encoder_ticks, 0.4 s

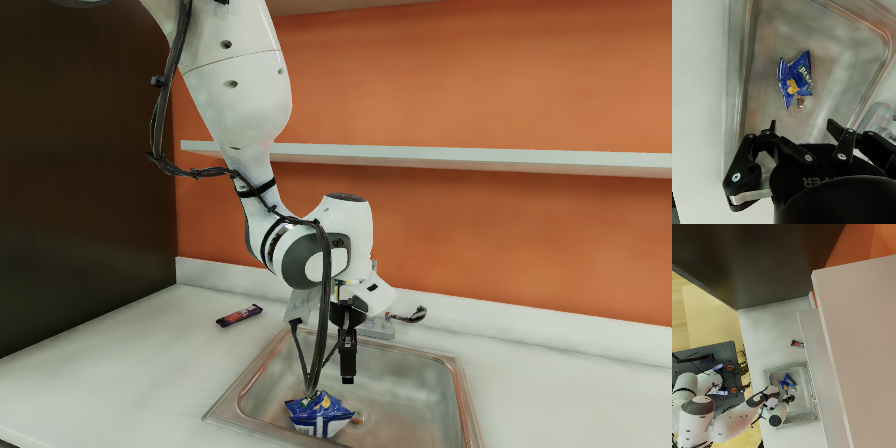R joints -16 25 -5 -130 18 165 35, 535 -217 181, 19 -2 -98, 94 28 18, 88. Camera 23 -325 549, 95 27 -16, 28 -96 5
1861,2331,1994,568,2250,3926,2443,88

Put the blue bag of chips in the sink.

1888,2285,1967,546,2226,3890,2483,88
